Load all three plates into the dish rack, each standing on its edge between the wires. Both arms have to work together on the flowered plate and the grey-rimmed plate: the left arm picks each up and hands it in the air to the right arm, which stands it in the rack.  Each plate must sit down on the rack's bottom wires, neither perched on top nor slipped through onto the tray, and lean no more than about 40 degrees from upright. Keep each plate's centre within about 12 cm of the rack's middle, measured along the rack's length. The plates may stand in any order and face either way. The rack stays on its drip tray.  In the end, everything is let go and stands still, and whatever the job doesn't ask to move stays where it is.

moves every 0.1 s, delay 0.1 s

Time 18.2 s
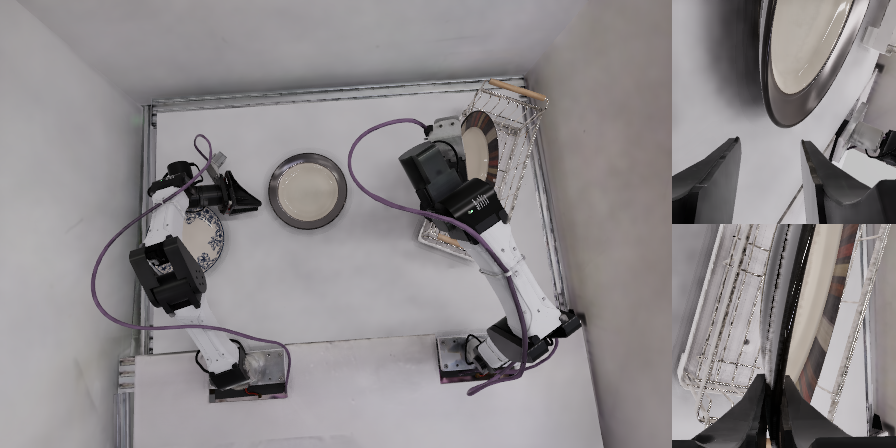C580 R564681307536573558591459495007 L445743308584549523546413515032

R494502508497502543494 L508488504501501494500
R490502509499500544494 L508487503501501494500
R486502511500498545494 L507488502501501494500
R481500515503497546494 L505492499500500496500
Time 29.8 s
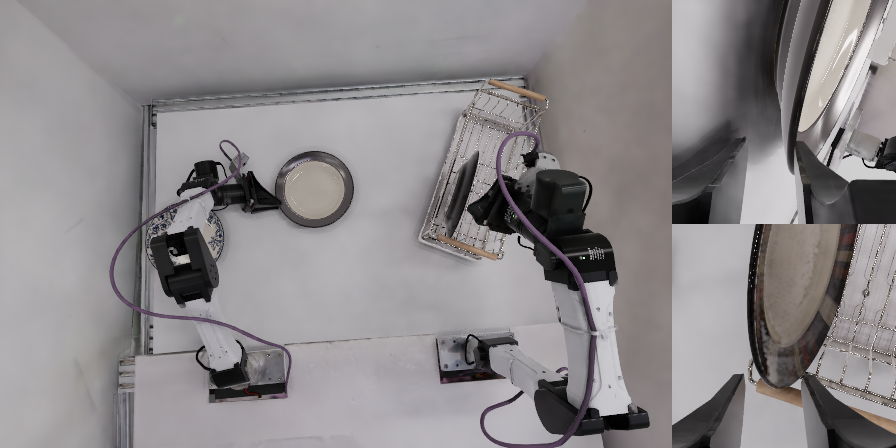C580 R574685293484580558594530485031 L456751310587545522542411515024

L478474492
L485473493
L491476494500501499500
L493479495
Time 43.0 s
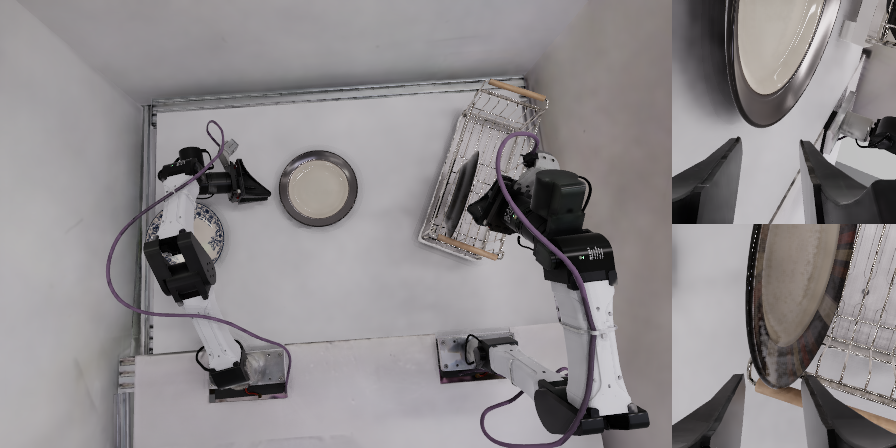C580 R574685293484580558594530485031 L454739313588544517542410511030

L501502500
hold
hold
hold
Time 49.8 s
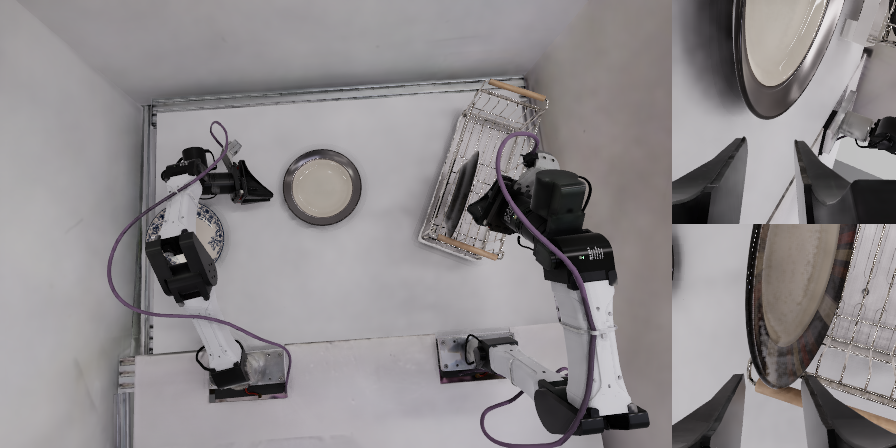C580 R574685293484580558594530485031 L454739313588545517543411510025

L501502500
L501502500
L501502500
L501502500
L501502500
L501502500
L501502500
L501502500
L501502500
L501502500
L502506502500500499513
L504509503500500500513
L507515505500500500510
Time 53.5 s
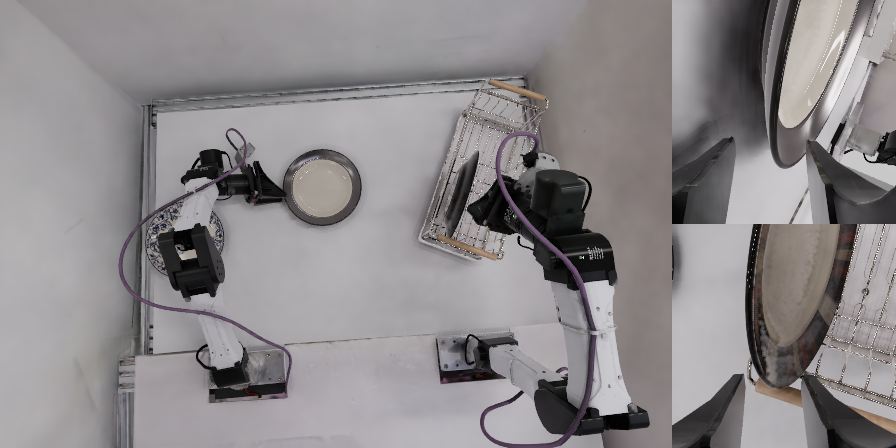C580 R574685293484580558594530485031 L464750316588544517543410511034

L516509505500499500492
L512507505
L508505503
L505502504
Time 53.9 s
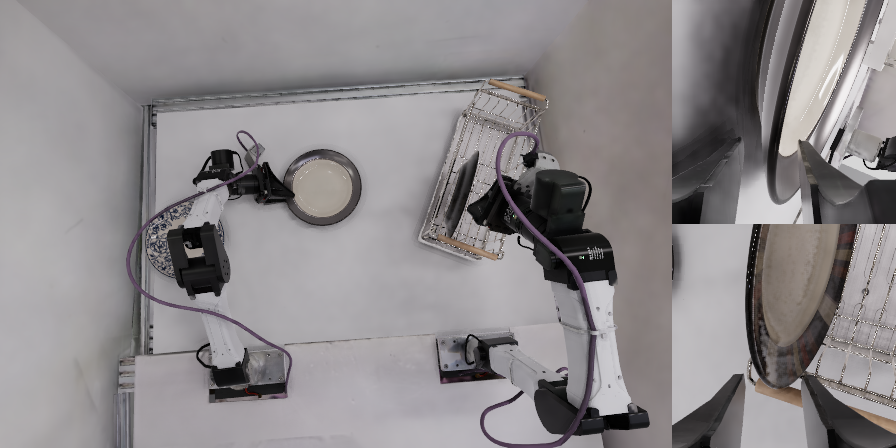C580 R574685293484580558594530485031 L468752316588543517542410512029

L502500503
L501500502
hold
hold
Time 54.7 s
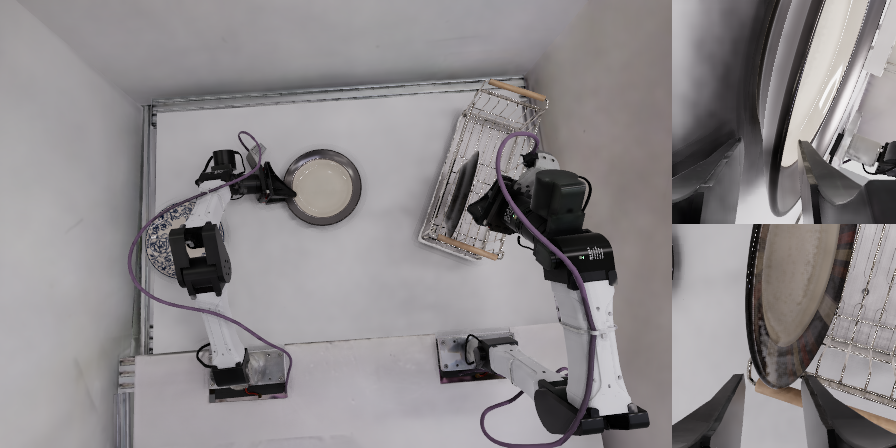C580 R574685293484580558594530485031 L469753317588543517542410512017

L499499501500500501483
L500497501500500500495
L500498501500500500495
L500498501500500500495
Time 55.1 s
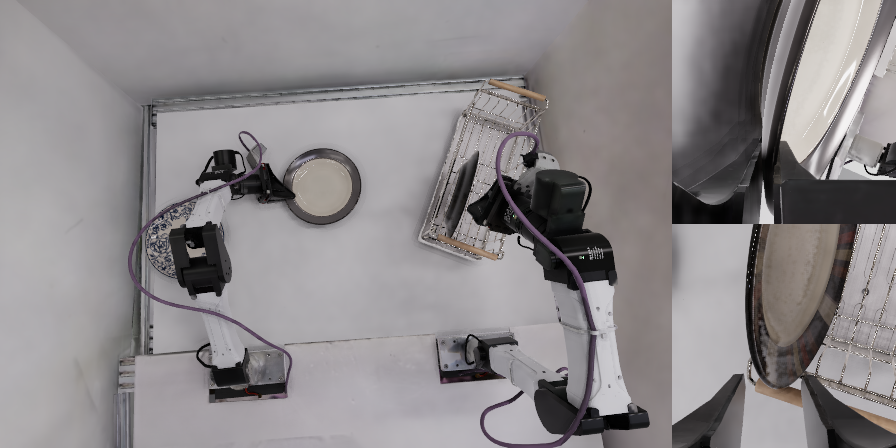C580 R574685293484580558594530485031 L469753317588544517543410512006

R499499501502499497511 L500491500
R498499502504498493511 L500484499499499501495
R489499500507493487508 L500468498499497502495
R482498499511489482500 L501452497499495503495
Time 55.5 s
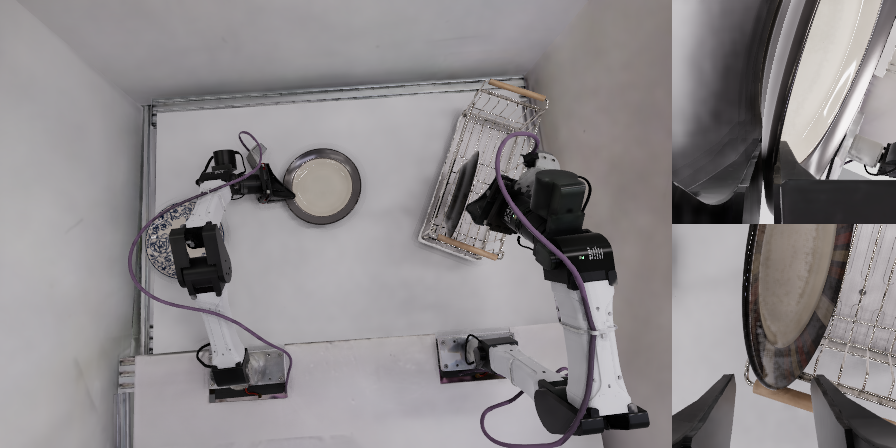C580 R573686293487580558596525488042 L469753316587546518544411513006

R473497496513484478500 L502433491499492504495
R472493496516483477500 L504416488501489503495
R472491497518482477500 L508401483503487503495
R472492497518483477500 L511395481506486503495
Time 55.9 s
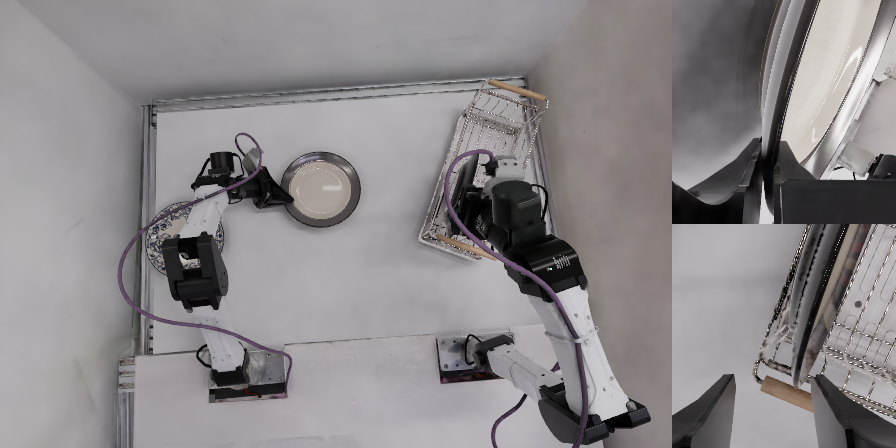C580 R562687290489577563599509507042 L468741310581556521551417524006

R472492497517483476500 L512397478507486503495
R472491498518483476500 L513403475506486503495
R472491498518483477500 L511414475505487502495
R472493498517483477500 L510422475504487502495
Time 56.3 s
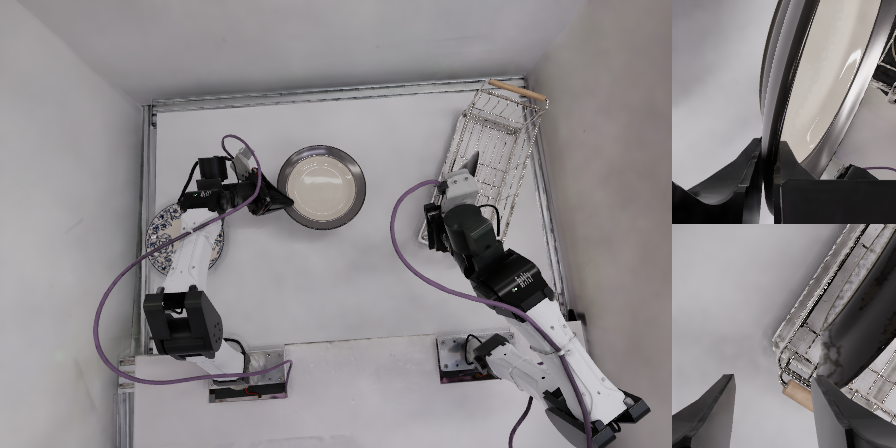C580 R551687286490571570595486528042 L472714302572561533555421526006

R471493498517483477500 L509434478504490501495
R469494499517483477500 L508443482505492500495
R468498499516483476500 L507454488506495498495
R467499499516483475500 L506461494508497497495
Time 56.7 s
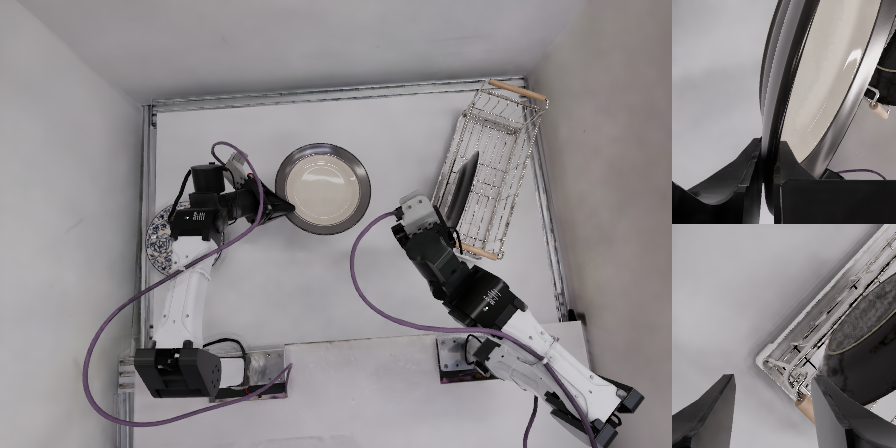C580 R540686283488563576583464543042 L474701296567564538556423531006

R466498498516482476500 L504468500508499497495
R466497498517482476500 L504472502509499497495
R466496497517482477500 L504473504510500497495
R465496497517482477500 L504471505511500496494
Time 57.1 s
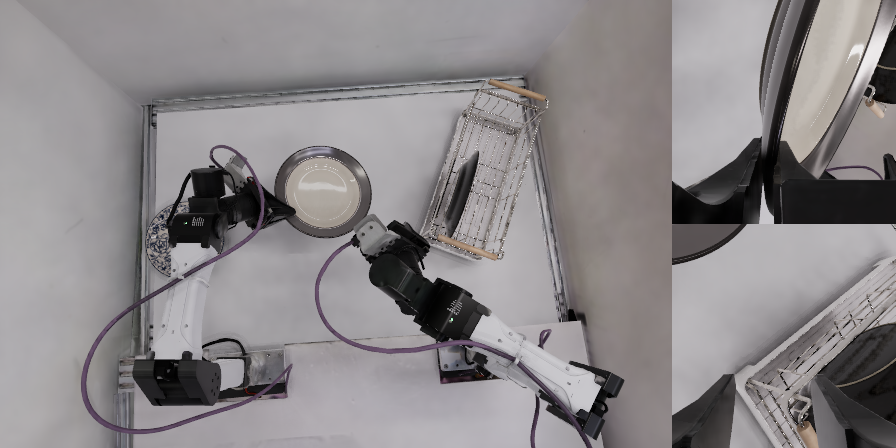C580 R528687281484557581562442553042 L474700294565565538556424534006

R464496496516482477500 L504471505511501496494
R463496495516482477500 L504471505511501496495
R464497494516482477500 L504472505511501496495
R464497493516482478500 L503476506510501496495
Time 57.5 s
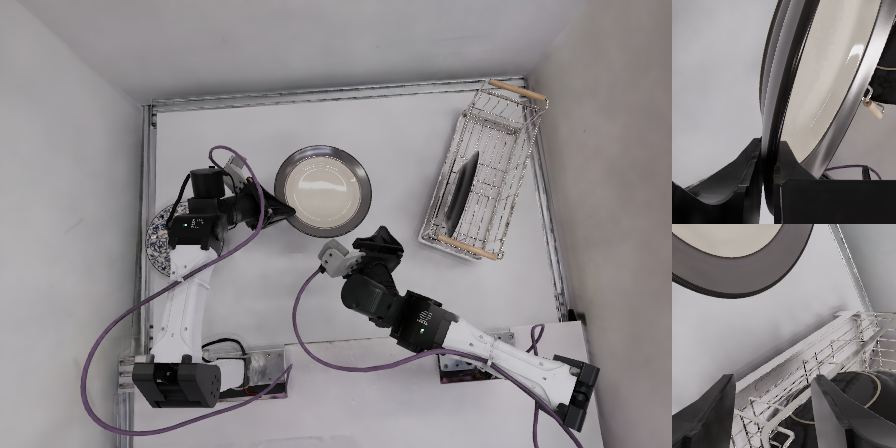C580 R517688278478551583536425556042 L474697294565564540556423532006

R467497493515484480500 L504482506508501496495
R470498493514485482500 L503490505505502497494
R476499494511488485500 L502496504502502498494
R480499494510491488500 L501499502
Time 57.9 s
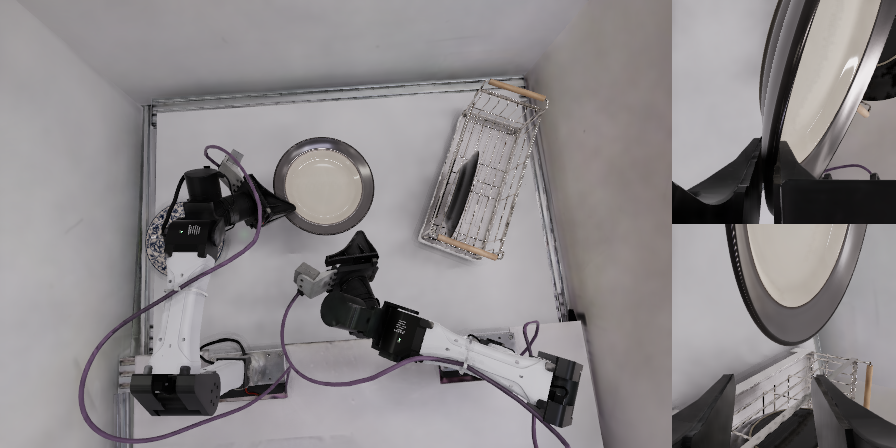C580 R507689276472547584513415552042 L475693295567560544554420527006

R486499496507494491500
R490500496506497494500 L500501502
R494499497504499497500 L499503502
R497497498504500498500 L499504502
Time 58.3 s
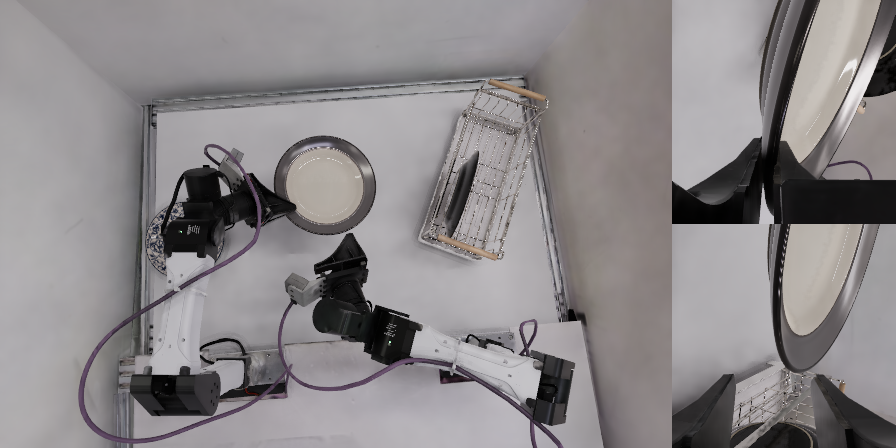C580 R504690275471546584504413549042 L475691295568558544553419525006

R497497498503500499500 L499505501
R498497498503500499500 L499506501
R497497498503500500500 L499506500
R498498498 L499504500
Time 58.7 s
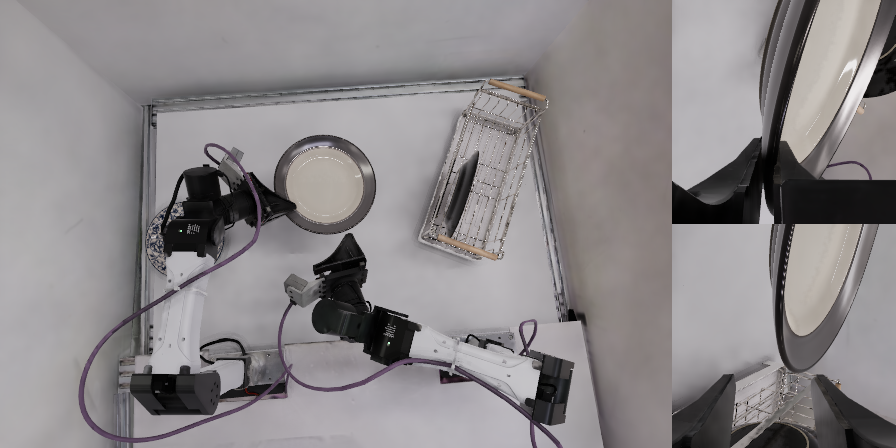C580 R504690275471545584503412548042 L475692296568559544553419526006

L499502499
hold
R501502500
R501502500
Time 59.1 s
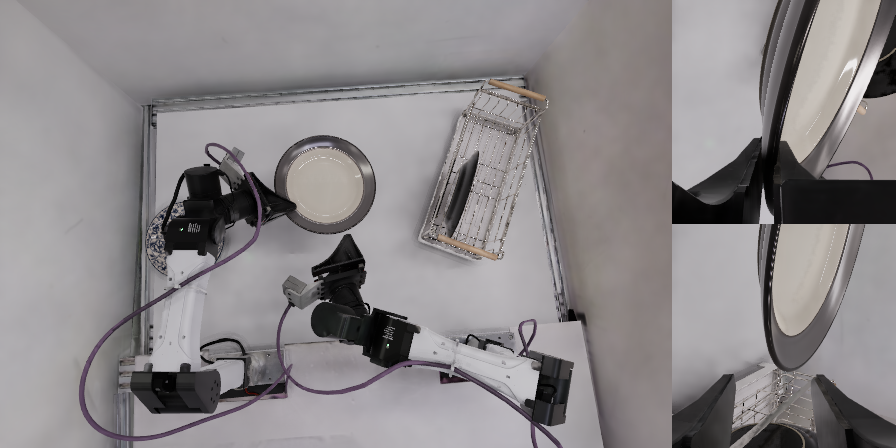C580 R503689274471544585504412546042 L475692296568559544553419526006

hold
hold
hold
hold
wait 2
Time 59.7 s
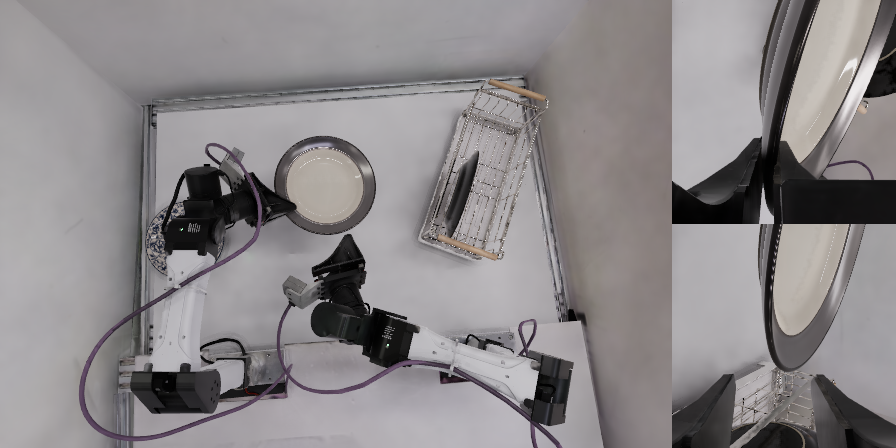C580 R503689274471544585503412546042 L475693295568559543553420526006

hold
R496505506
R493510512500499499500
R489517522500499498500
R486522530500499498500
R489519533
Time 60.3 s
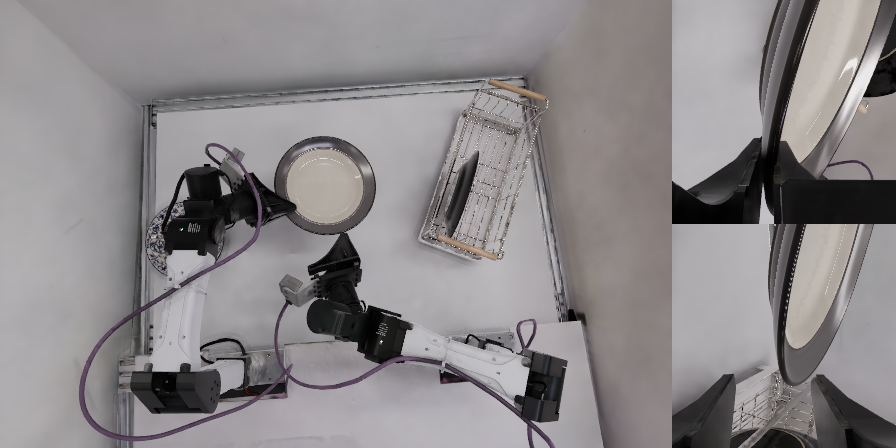C580 R501695279473545585499411546042 L475693295568559543553420526006

R490513532
R491503523500499502500
R491498517500499503500
R492494511500499504500
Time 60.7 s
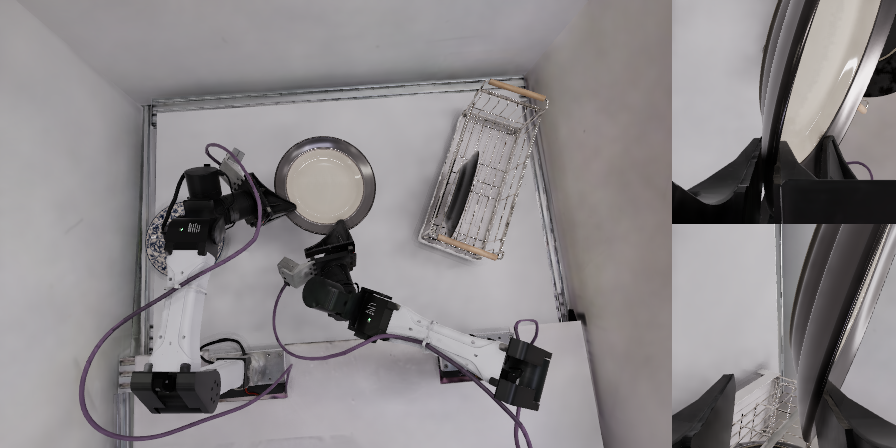C580 R500700284475546585497412547042 L475693295568559543554420526006

R492491508500499505500
R494490507500499505500
R494490507500499504500
R494490507500499504500
R494490507500499504500
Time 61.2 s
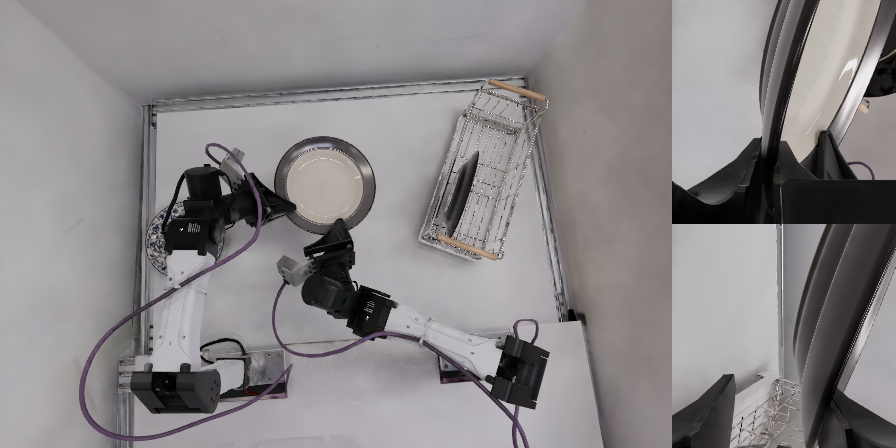C580 R499700285474546585497412547042 L475693295568559543554420526006

R495491507500499504500
R497493505500500503500
R498496502
R499498500
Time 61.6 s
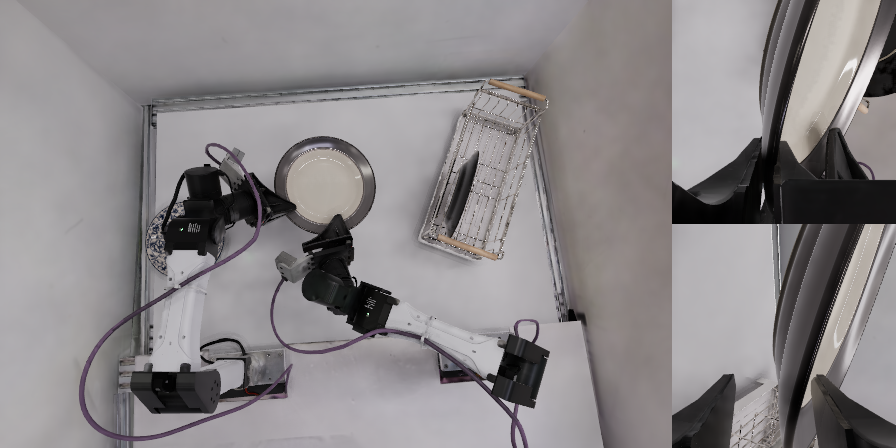C580 R498698287473545585500412547042 L475693295568559543554420526006

hold
R500502499
R500502499
hold
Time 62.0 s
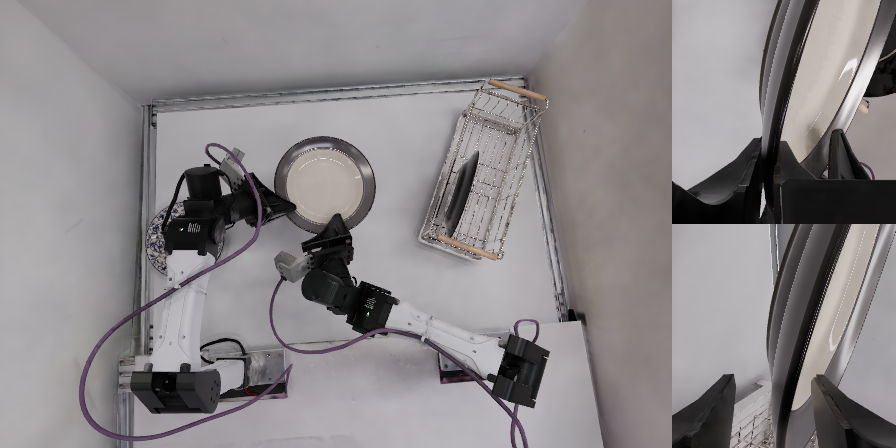C580 R498698287472545585500412547042 L475693295568559543554420526006

hold
R501500499500500500460
R501500499500500500460
R501500499500500500473
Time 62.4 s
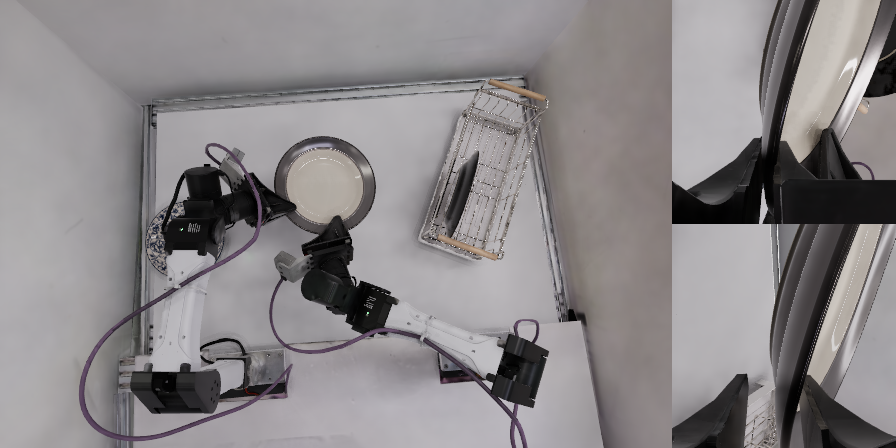C580 R498697287472544585501411546006 L475693295568560543554420526006

R501502498500499499495
R501502498500500499495
R501503498500500499495
R501502498
R502502499
R502502500
R503502500
R502502499
R502502499
R502502499
R503502500
R502502500
R502502500
R502502499
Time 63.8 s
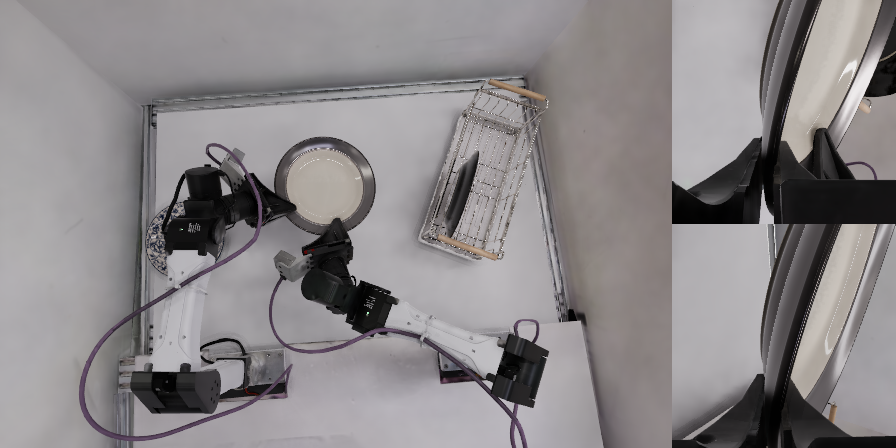C580 R498697287472544585501411546006 L475693295568560543554420526006

R502502499
R502502499 L501499501500499499526
R502502500 L501499501500499499526
R502501500 L500500500500500500522
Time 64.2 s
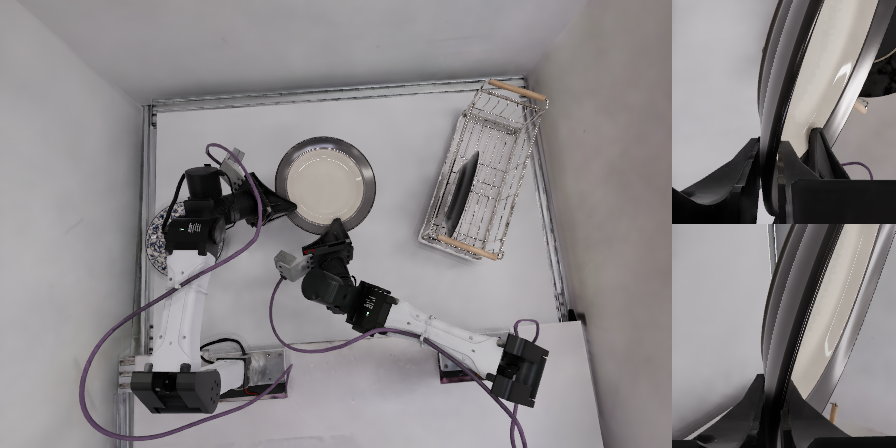C580 R499700287473546585500412547006 L476691296569558544551418527030

R498493501 L497505499500500503500
R498493501 L497505498501501504500
R498493501 L497506498501501504500
R498493502 L497505498501501503500
R498493502 L494504493499501503500
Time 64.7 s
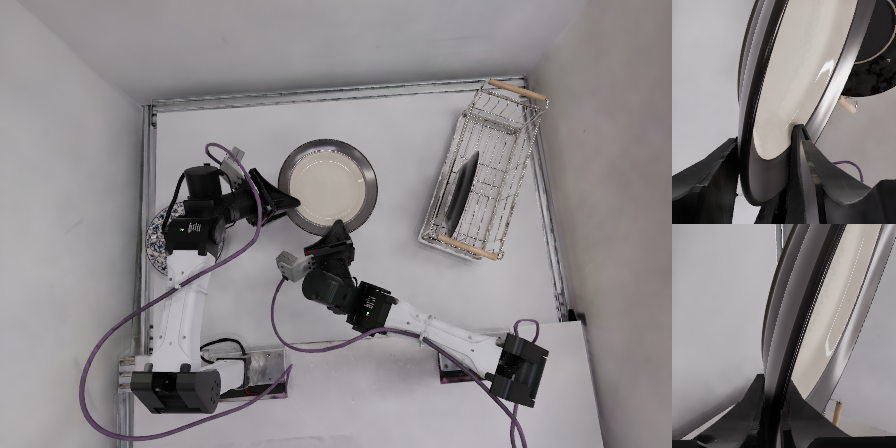C580 R499700287474546585500412547006 L476691296569557544551418526032

R498493501 L492502488498502503500
R497493501 L485498482497502504500
R497492501 L478493476496502504500
R502489503501502503495 L471493475496503508500
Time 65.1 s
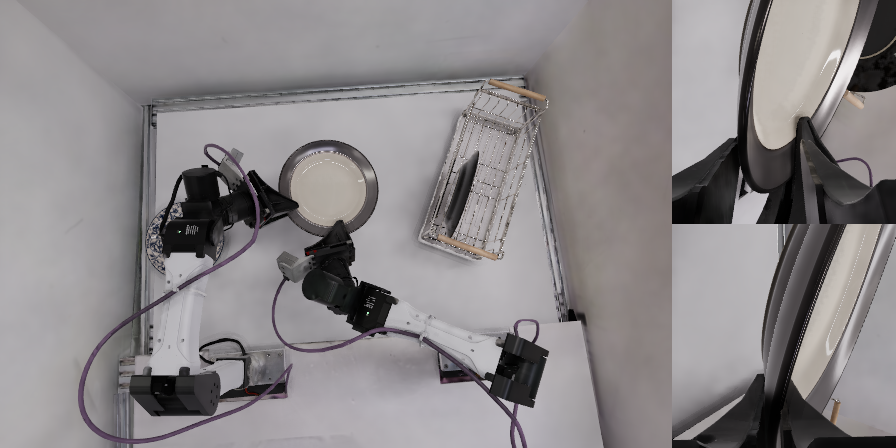C580 R500701286475548584496413548006 L472689293568558544554419524032

R506486505500505505495 L468496475496504512500
R515473509500510508495 L468509476496505519500
R522460513500515513495 L467523475494506525500
R534444520501522518495 L466535477493506531500
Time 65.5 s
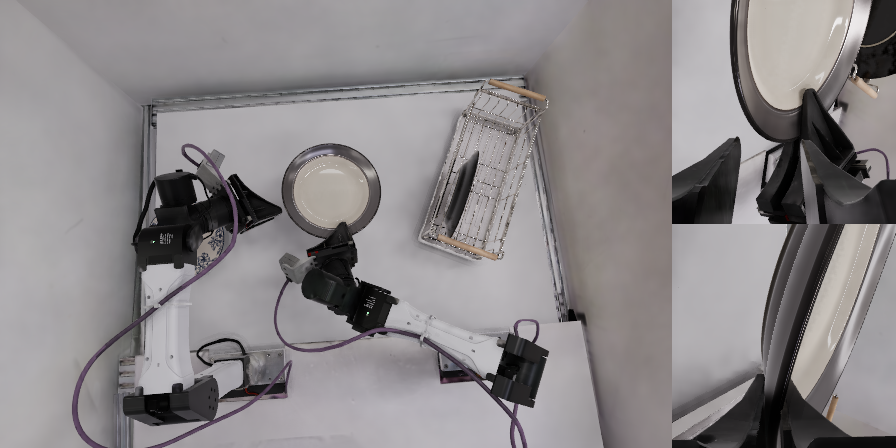C580 R502700286478552583494415552006 L466685289564563544562424518032

R545432525502528522495 L463539479494507536500
R554425528502531524495 L462541481494507538500
R559421528504533526495 L462541481494507539500
R564424527504534526495 L464539480495508540500
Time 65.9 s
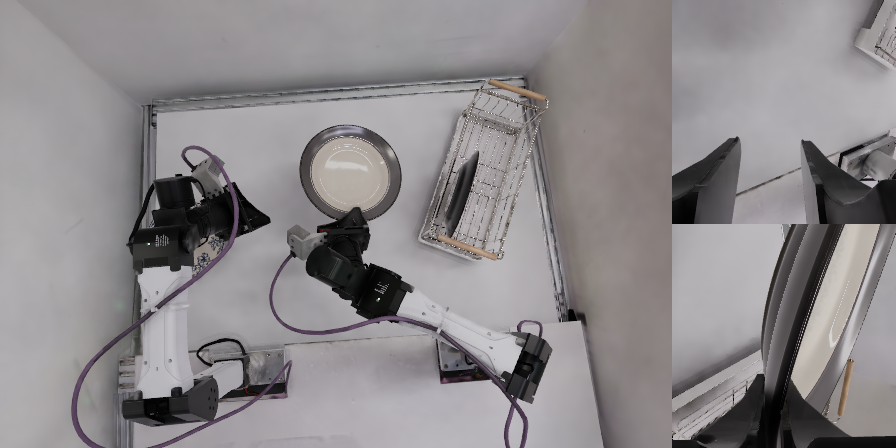C580 R512686295489553584518418554006 L457692287546578543582445513032

R567430526504535525495 L465537479495509540500
R568439522504534524495 L465538477494508540500
R567450518503532524495 L463542476493507540500
R564467510501529522495 L462544477493507541500
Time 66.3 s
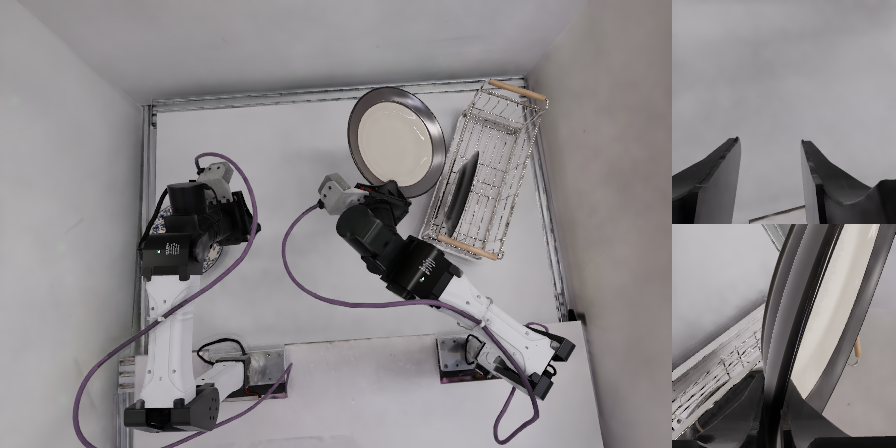C580 R530665303502550586551425543006 L451697283524587543596473503032

R561477503499526522495 L461542480494507541500
R557483495498522523495 L461538483495507541500
R554482489498519526495 L460534485496506541500
R551480485499518528495 L460533485497506542500
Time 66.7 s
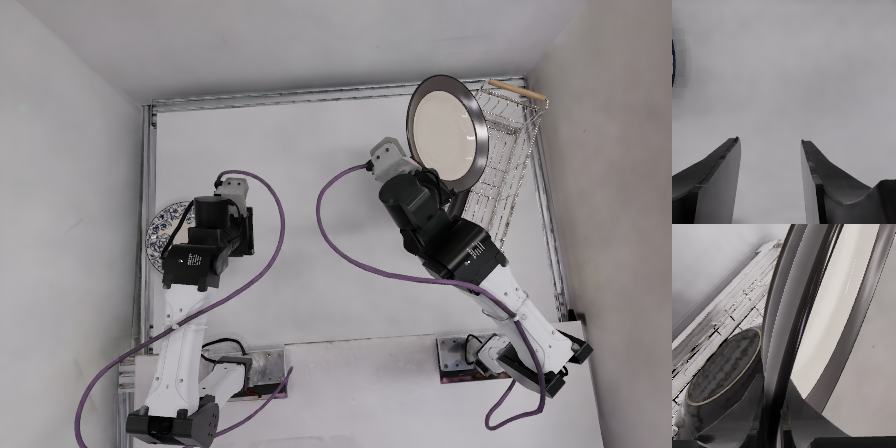C580 R547663305513557581569436534006 L445706278500590543600503494032

R548477483500517529495 L460531484497506542500
R540481487501517530495 L461529484498506542500
R531488491500516530495 L461526486498505542500
R522496496498515530495 L461525486499505543500
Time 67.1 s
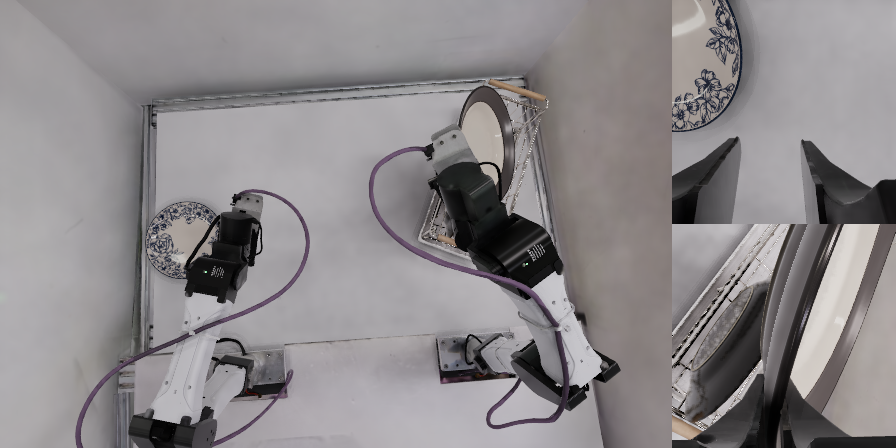C580 R564661301513566574587457522006 L438715274474585546592537485032

R515501500497514530495 L461523487499505543500
R512502502497513530495 L462522486500505543500
R509502504497513530495 L463518487501504543500
R508502505498512530495 L465517487502504542500
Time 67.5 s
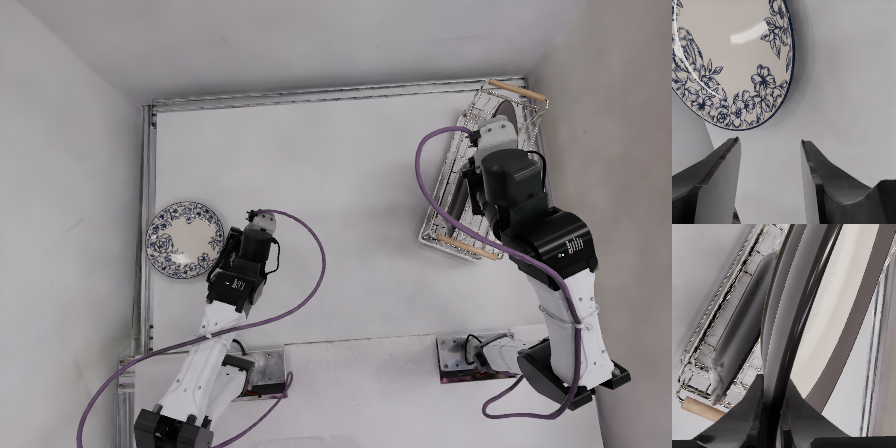C580 R571665300507575566597479513006 L432723270454572551574563478032

R507502507498512530495 L466515487502504541500
R505506510498511530495 L469517486502503538500
R504510512498510530495 L472518486502502534500
R502520513497508530495 L477521487500501528500
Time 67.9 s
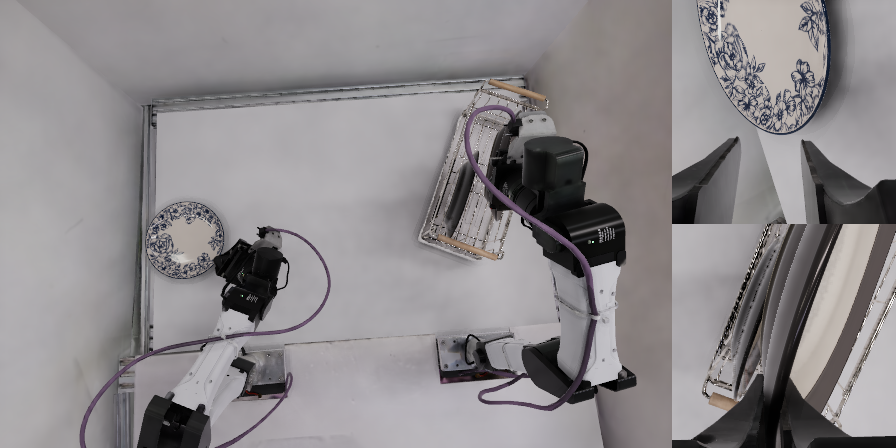C580 R576668301499579561600499502006 L427730268442558557556579476032

R501524515498507530495 L481525487498499524500
R499523516500506528495 L484525487496498520500
R499519516502505526495 L485524484494498517500
R497512515504505522495 L485517482494497515500
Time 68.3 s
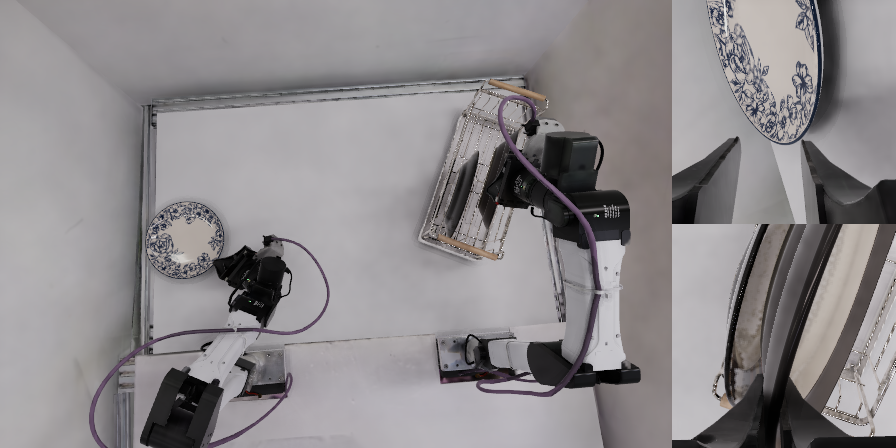C580 R581682303489586550598518491006 L425738267438551559546585474032

R497508513505504519495 L485512481493496514500
R496501510506503515495 L486508481493496514500
R496497508506503512495 L486506481492496513500
R495492507506502510495 L486505480492496513500
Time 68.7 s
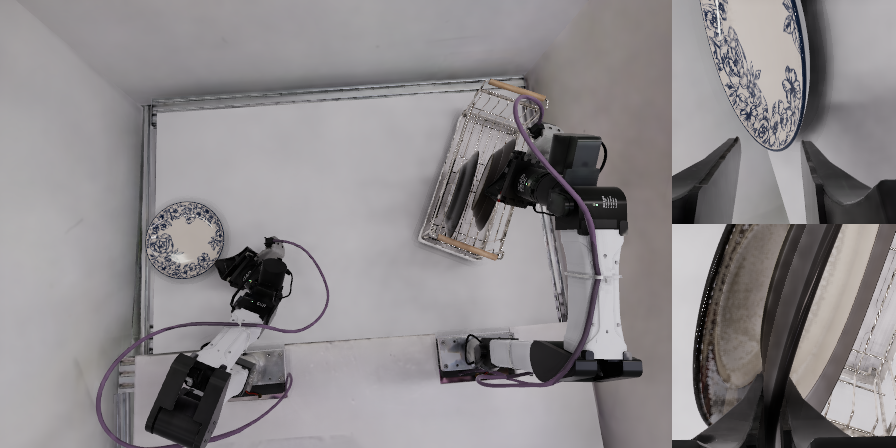C580 R583689304482586548595527487006 L424740267438550560544586475032

R493489506507502508495 L486505480492496513500
R493488506507502508495 L486505480492496512500
R493488506507502508495 L486505479491496512500
R493488505506501508495 L488504481492496511500
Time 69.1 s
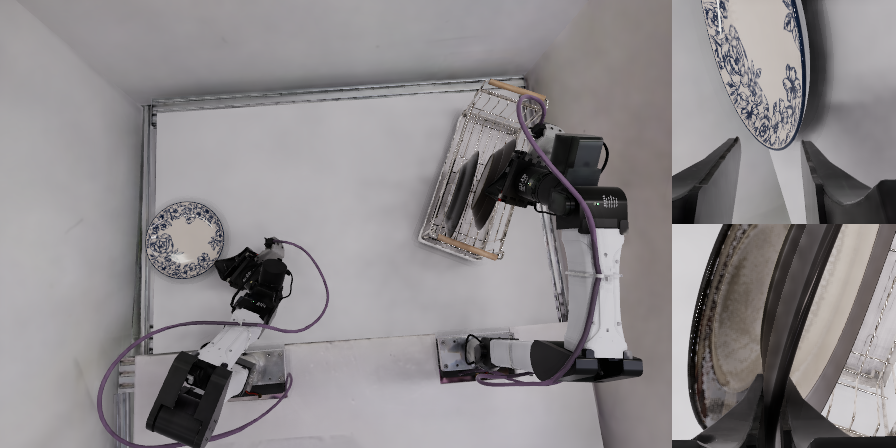C580 R583689304481585548595529486006 L423742265435549558541587472032

R493488505506501507495 L490500487495496509500
R493489504506501506495 L493497491497497507500
R495491503505501504495 L495497494498498505500
R496495503503500503495 L497498497
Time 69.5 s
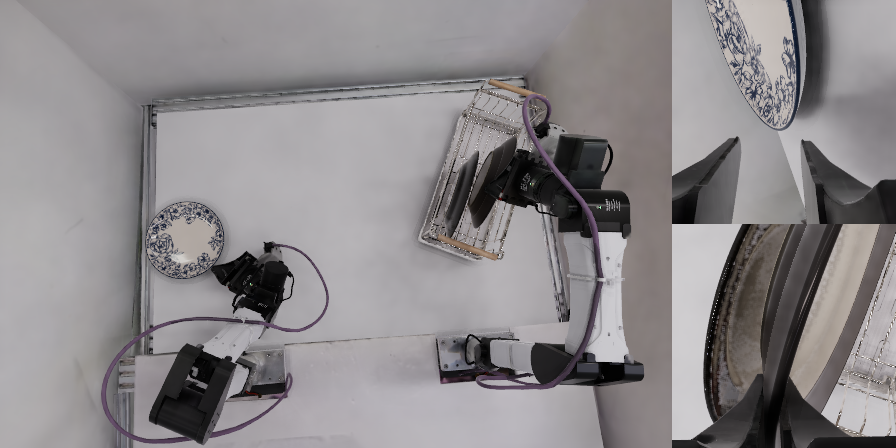C580 R582686305478582552593533487006 L421741262431547555536588470032

R499499503
R500502502
R501503501
R501503501
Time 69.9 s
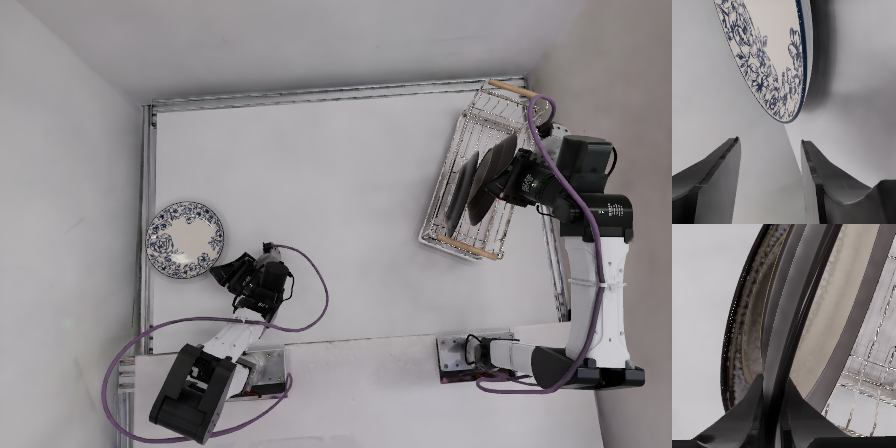C580 R581685305476581554593536487006 L421741262430546554535589470032

R501503501
R501503501
R501503501
R501503501
R501503501
R501503501
R501503501
R501503500
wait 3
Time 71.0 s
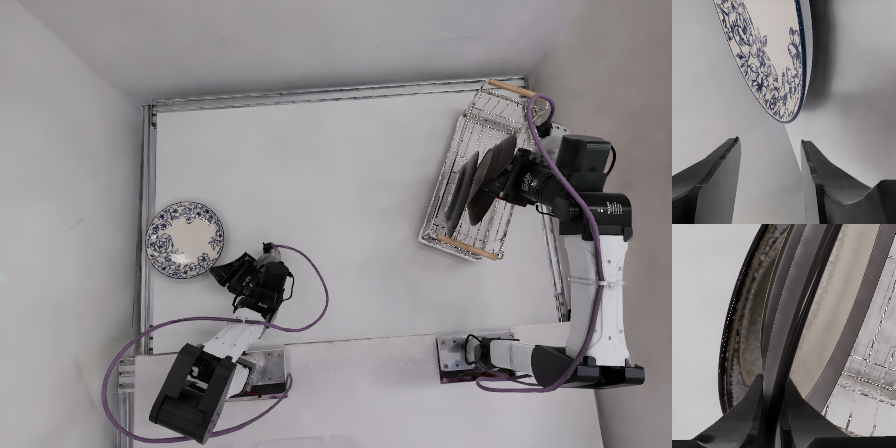C580 R581686305476581553593535487006 L421741262430546554535589470032

hold
R500502497
R501503494
R501505492
R501505490
R500501489
R500496489504500499495
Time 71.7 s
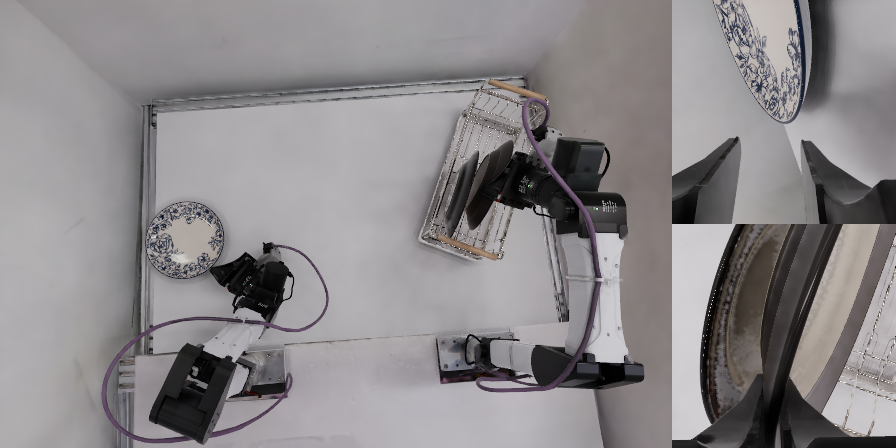C580 R582691303476584549592535485006 L421741262430546554535589469032

R500491489505500499495
R500490489506500499495
R500491489506500499495
R501494490505500499495
